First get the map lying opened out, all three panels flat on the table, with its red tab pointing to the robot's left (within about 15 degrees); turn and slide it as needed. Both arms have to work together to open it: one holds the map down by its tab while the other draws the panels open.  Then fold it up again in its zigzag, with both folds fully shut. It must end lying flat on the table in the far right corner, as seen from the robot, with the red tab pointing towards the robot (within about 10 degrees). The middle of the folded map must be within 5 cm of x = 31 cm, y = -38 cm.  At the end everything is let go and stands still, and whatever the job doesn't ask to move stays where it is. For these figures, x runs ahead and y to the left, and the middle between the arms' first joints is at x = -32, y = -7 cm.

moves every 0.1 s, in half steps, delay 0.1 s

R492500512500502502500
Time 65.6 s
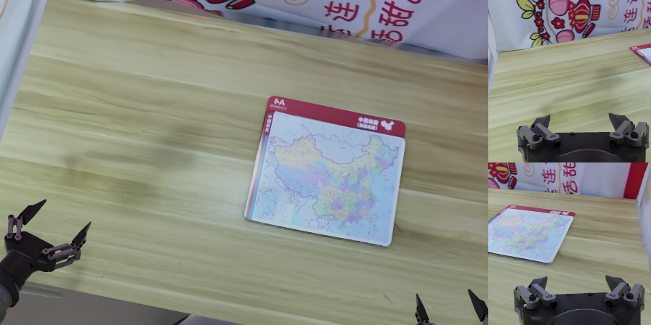C574 R580761267495559581600502505090e545717127 L419758306537557573589500454090e387711160

R484500522501504504500
R479496544504514518500e513526520
R482496557507524531500e505544532
R483498569509528541494
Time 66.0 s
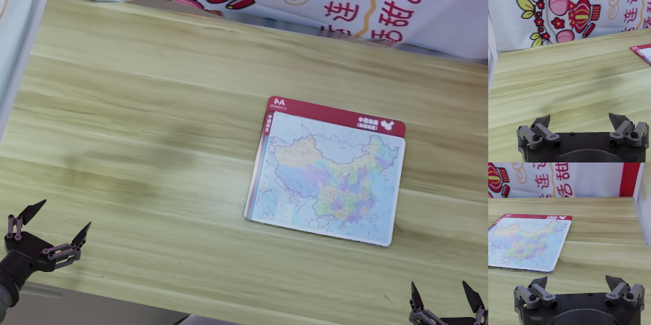C574 R578761273497558582599511496090e546721130 L419758306537557573589500454090e387711160

R491500578510536547494
R495504581511538549492
R493506581511536549495e499564562
R500506584511538551494e468576579
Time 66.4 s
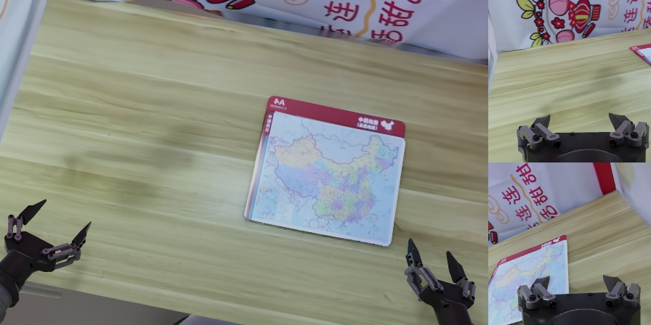C574 R576761289501551586585545473082e546733140 L419758306537557573589500454090e387711160

R500504584511538551500
R505504587511540551494
R505504589511538551500e455560600
R508506592511538551494e478544593
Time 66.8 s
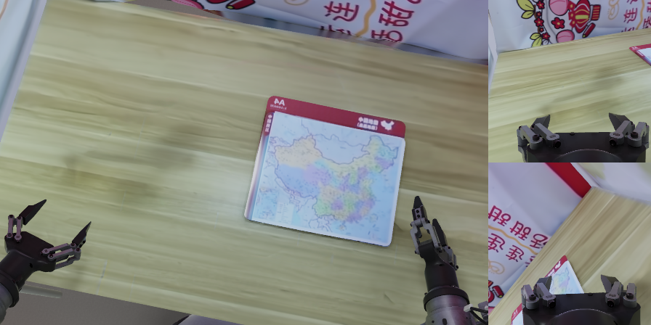C574 R578763306509546589552574457076e534749160 L419758306537557573589500454090e387711160

R508514590509538549495
R505518595511538551494
R508520599511538551500e500524590
R508528590506526536500e529516574
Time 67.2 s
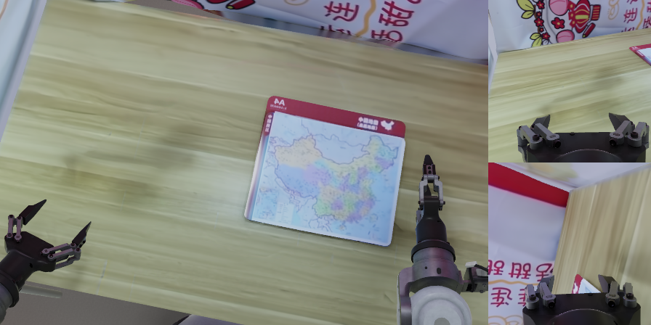C574 R580765325519543588507589455069e528756180 L419758306537557573589500454090e387711160

R504532581503514522500
R505534558501508512500
R501530541e545502517
R501526522e562498492
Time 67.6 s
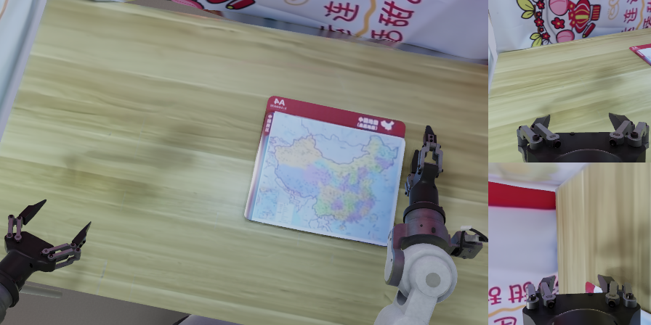C574 R582771339522544587488590457067e531759192 L419758306537557573589500454090e387711160

R499522515
R494518510
R499518504e546494488
R500518500e546494486
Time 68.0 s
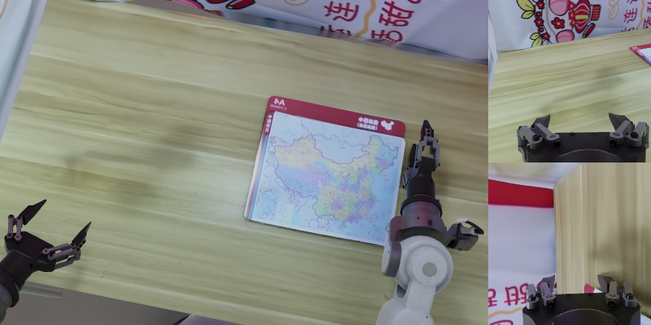C574 R582773343522543587488590458067e539758192 L419758306537557573589500454090e387711160

R497518497
R497518497
R497516497
R497516497
R497518497
R497516497
R497516497
R497516497
R497516497
R497516497
R497516497
R497516497
R497510497
R497502497
R491502498e544492488
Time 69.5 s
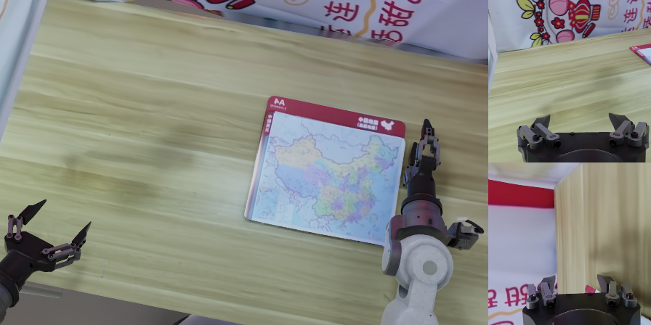C574 R582773343523543587489590458066e545758191 L419758306537557573589500454090e387711160

R488500503e559488487
R480500504
R475500508
R475500508500496500500e529494500
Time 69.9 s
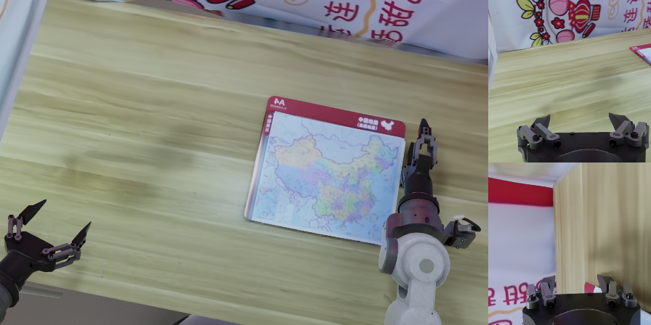C574 R580773343523544587489590457066e552756190 L419758306537557573589500454090e387711160

R474500510e540490497
R470500515500490498500
R462500521500484500500
R458500524500482500500
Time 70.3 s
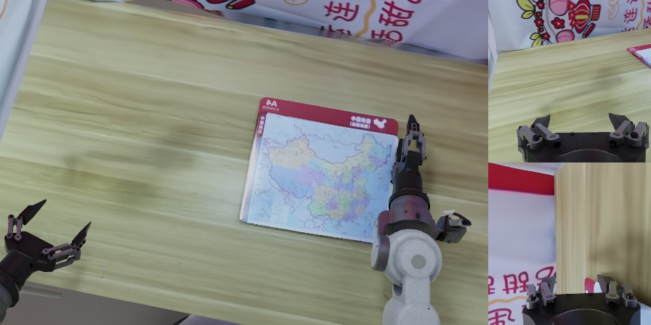C574 R575773346518544588491590457066e557755191 L419758306537557573589500454090e387711160

R451500527500480500500
R441500529500478500500e531492522
R439500528500478500500e532492524
R436500526500476500500
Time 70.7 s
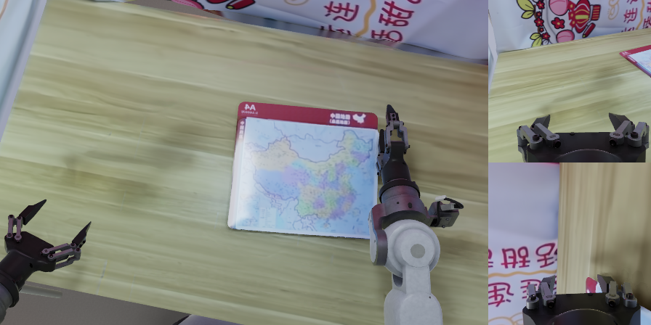C574 R564773351505544590497590456066e561754194 L419758306537557573589500454090e387711160

R434500525500476500500
R437500522500476500500
R435500521500476500500
R436500518500478500500
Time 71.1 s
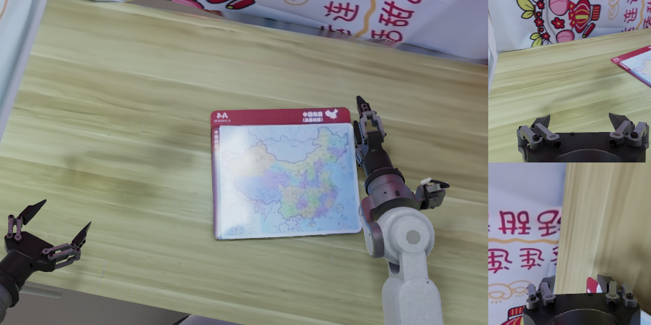C574 R550773356489544589505590456066e564754200 L419758306537557573589500454090e387711160

R434500515500476500500
R433500513500476500500
R435500510500476500500
R432500509500476500500
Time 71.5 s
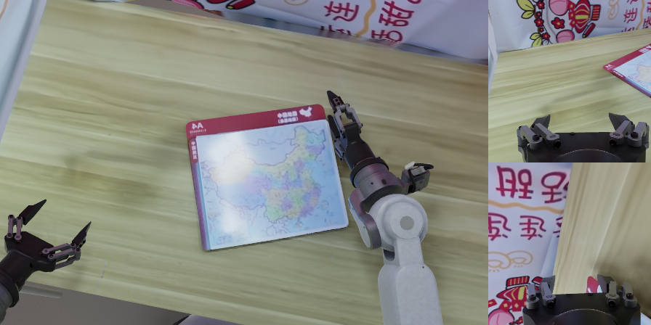C574 R537773359474544586512590458066e566753205 L419758306537557573589500454090e387711160

R434500507500478500500
R431500503500476500500
R429500502500476500500
R432500499500478500500
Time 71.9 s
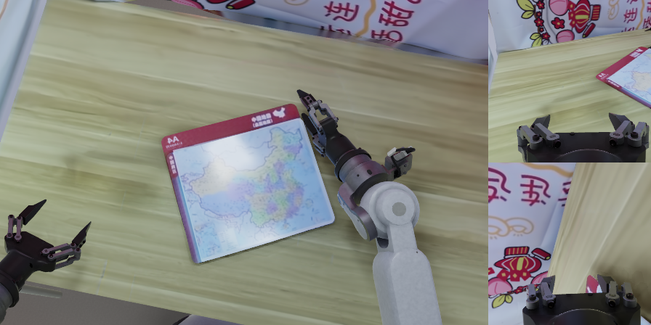C574 R523773360460544580520590461066e567752211 L419758306537557573589500454090e387711160

R432500497500478500500
R451500499500482500500e518488527
R469500501500488500500e525486521
R500496500
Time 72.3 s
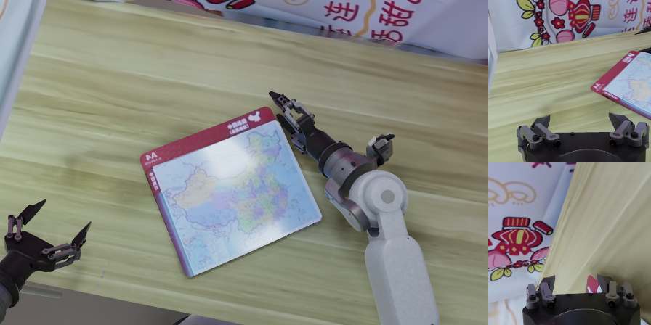C574 R511773359449544574525590464066e568751216 L419758306537557573589500454090e387711160

R511492502
R521482485
R528472467e536488469
R529470436502506500500e539488434
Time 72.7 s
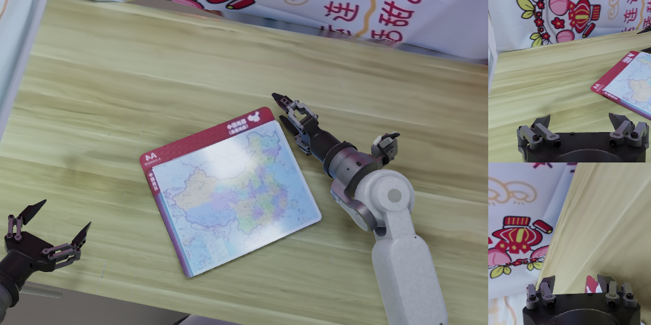C574 R514772357448544573525590464066e572749214 L419758306537557573589500454090e387711160

R526472414502508500500
R515478394500508502500
R519478391502510500500
R511486385502510500500
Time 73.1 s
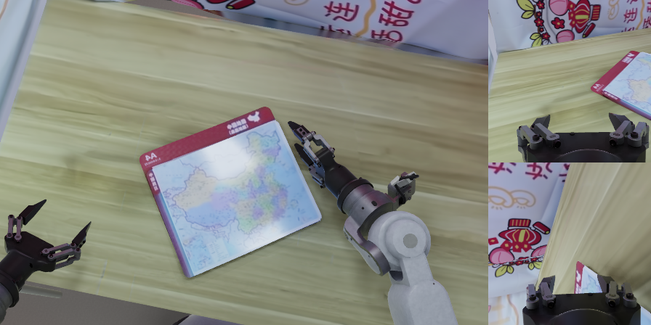C574 R520768339453545576523589462066e578746195 L419758306537557573589500454090e387711160

R511488385502510502500e498472371
R507492386500510502500e492464371
R511496391500510500500
R506498408502508500500
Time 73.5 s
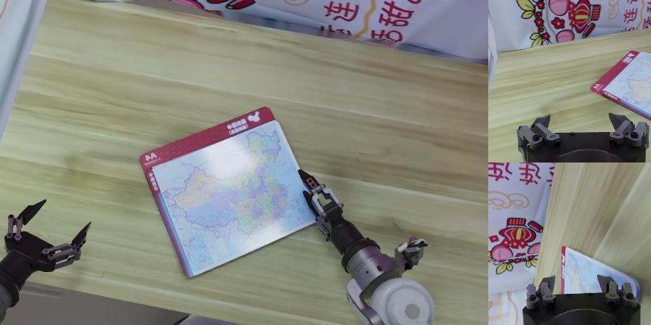C574 R523768316459545580520589460066e579740170 L419758306537557573589500454090e387711160

R503502423
R501506449
R503508467e492480465
R503500487e492492481
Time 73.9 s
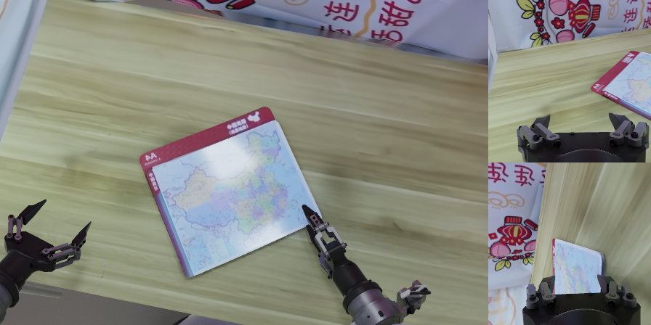C574 R524770302462545581519590460066e579731155 L419758306537557573589500454090e387711160

R500496498
R498492502
R498492502
R498492502
R498492502
R498494502
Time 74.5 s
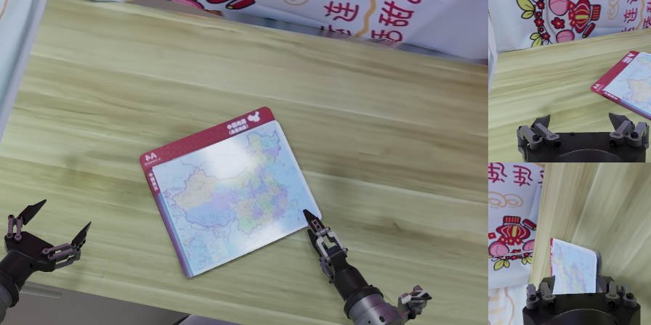C574 R524771301462545581519590460066e578730153 L419758306537557573589500454090e387711160

R498496502
hold
hold
hold
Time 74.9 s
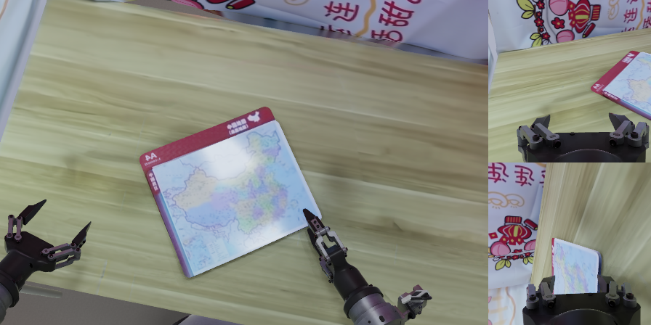C574 R524770301462544581519590460066e578730153 L419758306537557573589500454090e387711160

hold
R494504493
R489510488
R486516485
R487516489
R491516496
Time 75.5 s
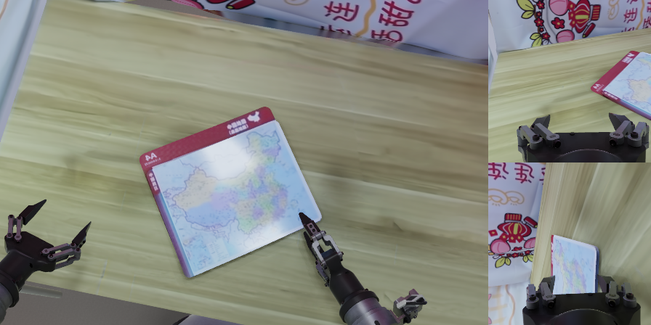C574 R522771299462544581519590461066e577730152 L419758306537557573589500454090e387711160

R493516504
R495510513
R496504519
R496502530
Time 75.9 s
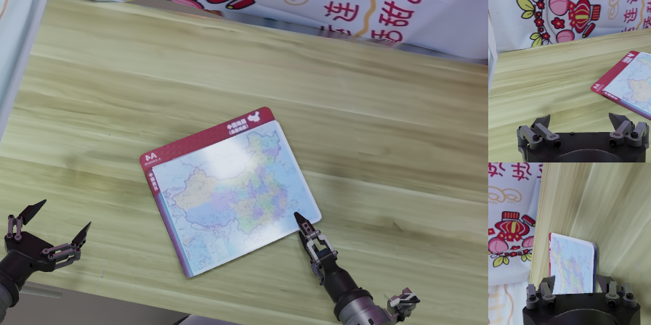C574 R520773301461544581519590461066e575732154 L419758306537557573589500454090e387711160

R496502536
R493502544500498500500
R491504551
R489504560498498500500
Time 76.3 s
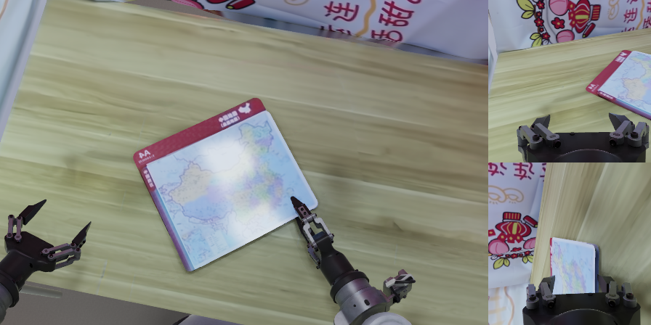C574 R519772309461544581519590461066e574738162 L419758306537557573589500454090e387711160

R485504561498496500500
R483504563
R481504562500496500500e475536565
R477504561
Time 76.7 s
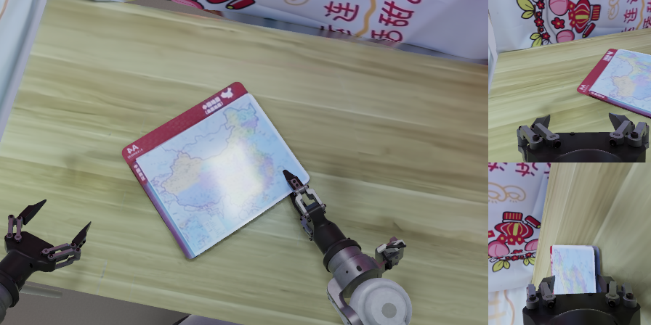C574 R515772322459544580520590461066e572746175 L419758306537557573589500454090e387711160

R477504562498498500500
R472504559498496500500
R472504559
R470506558500496500500
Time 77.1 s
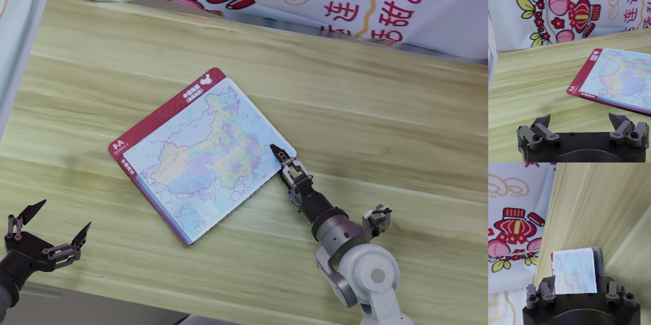C574 R510772334457544579521590462066e567751189 L419758306537557573589500454090e387711160

R466506557
R467508552498496500500
R464506551
R474506541
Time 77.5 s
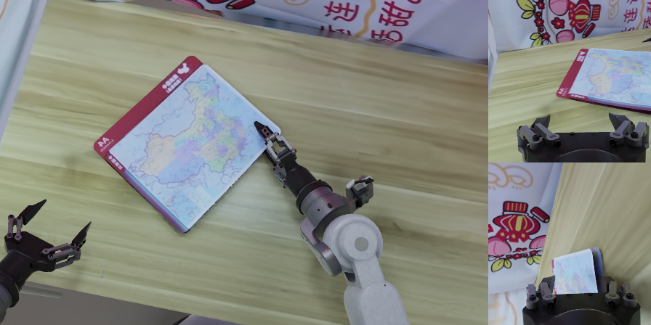C574 R503772346455544578522590462066e563754201 L419758306537557573589500454090e387711160

R477506528500498498500
R490508512e509496521
R497504503e512496510
R502506500
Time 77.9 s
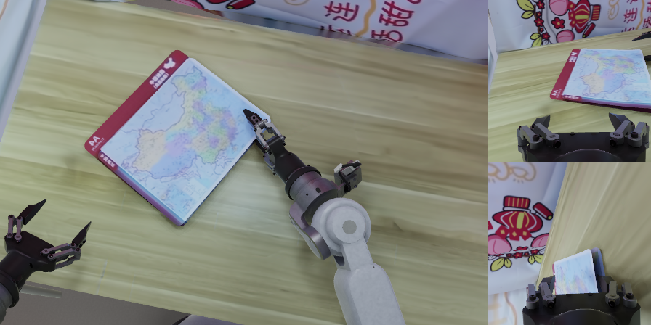C574 R499772350454544577523590463066e561754207 L419758306537557573589500454090e387711160

R502504500
R502504500
R502504500
R502504500
R502504500
R502504500
R502504500
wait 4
R505498497
R507492494
R519492484
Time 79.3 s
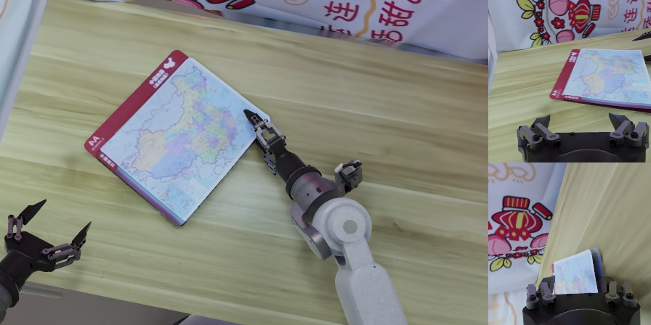C574 R499773350454544577523590462066e562754207 L419758306537557573589500454090e387711160

R527492474 Le476476503
R526494478e527490475 Le472472504
R519496485e521492485 L501504496
R506498501
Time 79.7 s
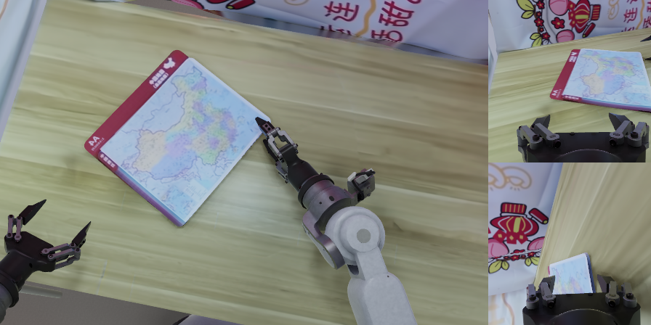C574 R505773346455545577523589462066e566753204 L419758306537557573589500454090e384708161

R494504510
R487504515 Le475474506
R482502512 Le471470507
R479502515
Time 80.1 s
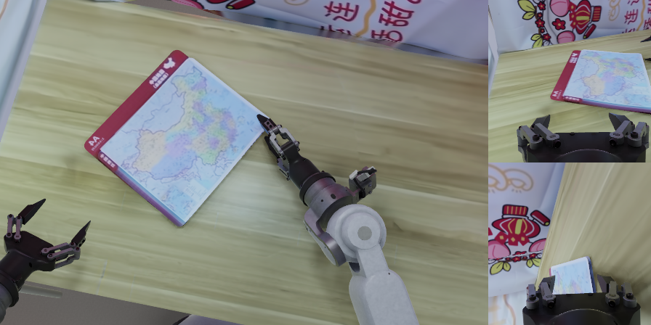C574 R505773348455544578523590463066e566753205 L419758306537557573589500454090e383706161

R478502521
R472502531
R468500540 Le479478507
R461500546498496502500e490494557 Le475474508
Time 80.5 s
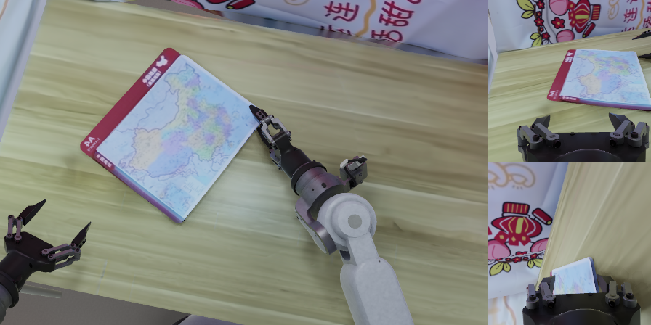C574 R501773354455544577523590463066e563753211 L419758306537557573589500454090e381705161

R458500550e493490563
R456502551
R447502549
R445500547 Le481480506
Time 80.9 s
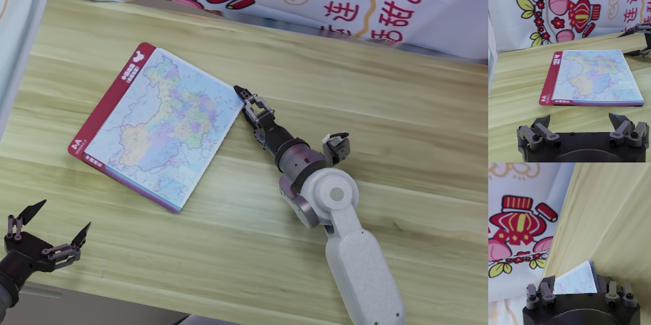C574 R493773364453544577523590462066e560752223 L419758306537557573589500454090e379702162

R447502547500496500500e487482562 Le479478507
R444500543e493478563
R446502543
R437502539
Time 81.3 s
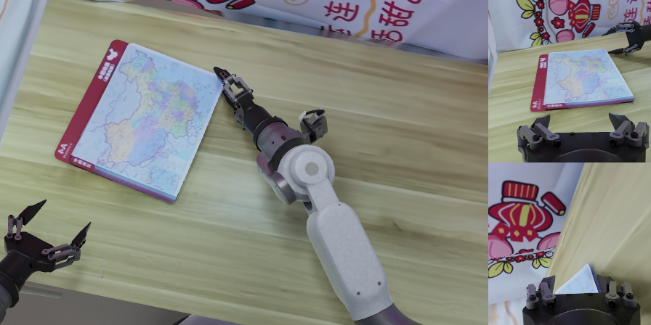C574 R484773374453544576523590463066e556749234 L419758306537557573589500454090e377700162

R436502537
R453500527e496476548 Le483480508
R467500516500496500500e515474540 Le481480508
R495498505
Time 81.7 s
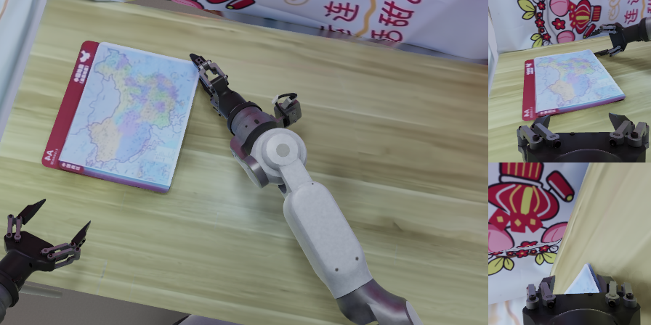C574 R473773381452544576523590463066e552746243 L419758306537557573589500454090e375699163

R509496496
R511490477 L494504511502498500494
R504486462500498500500e544494486 L490508521502496500494
R492482436500492500500e554496474 L483516534504490499481e485518524
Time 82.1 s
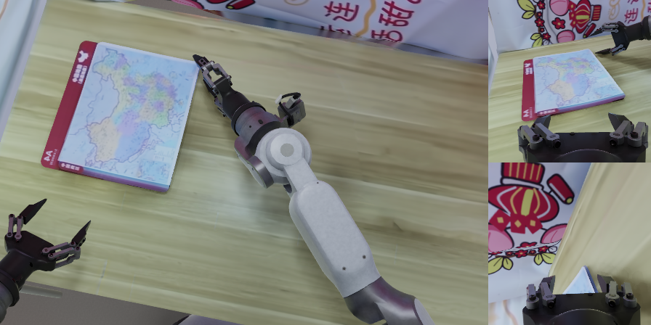C574 R475773379452544575524590462066e556745243 L418758307537557574589500455087e375699164

R484480418502488500500 L479518542505486497484e488526527
R472482400503486503500 L479524546505486497472
R470486392502486502500 L474524551505484497480
R469486390500486502500 L475526553505484497470
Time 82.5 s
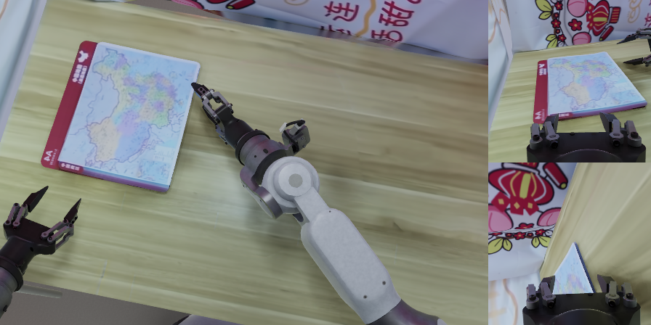C574 R474772362447545572527589464066e566746234 L414762316530553579593501464060e374706169

R467482390500486502500 L475526555505484497479
R468486394502488502500 L473528555507484496470
R467488397502488502500 L471528556508484498480
R470488410501488504500e507510441 L470532552505482497477
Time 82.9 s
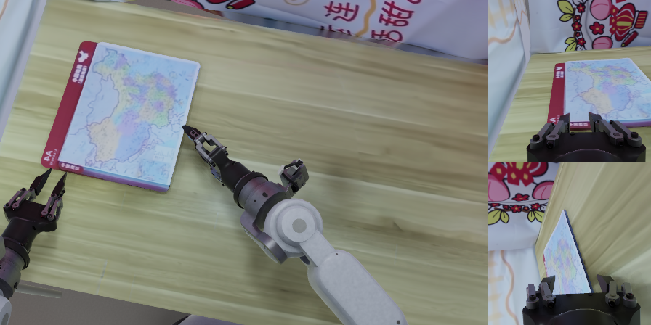C574 R470772340442545567530589466066e572747222 L409767327522548585597500475024e375716175

R475486426502492502500e501510449 L473532553505484497486
R482488449 L478530540504490499488e501528533
R484488463 L484526528
R489490480 L489516513
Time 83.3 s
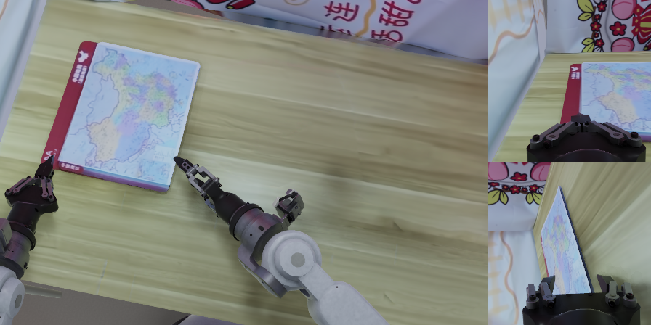C574 R466771327439545565531589468066e574748213 L405773336515545588599500483000e377724181

R492492492 L493504504
R496490499 L496500501
R496490499 L496500501
R496490499 L496500501
R496490499
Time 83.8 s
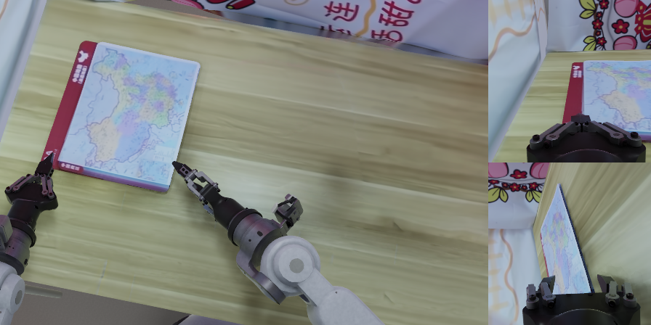C574 R466771326439545565531589468066e574748212 L404774337515545588599500483000e377725183

R496494499 L496500499
R498496498
R498496500
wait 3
R491506498500498502500 L497508503
R483512498 L495514505
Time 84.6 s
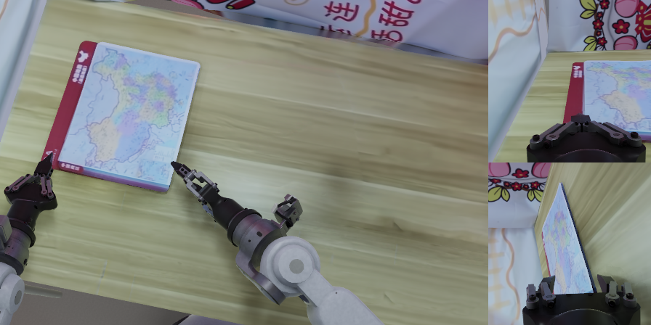C574 R465770326438544565531590469066e574749212 L404774337515545588599500483000e377725183

R485520497498498500500 L497518505
R489518496 L501518504
R495518497 L502520502
R495518497 L502520500
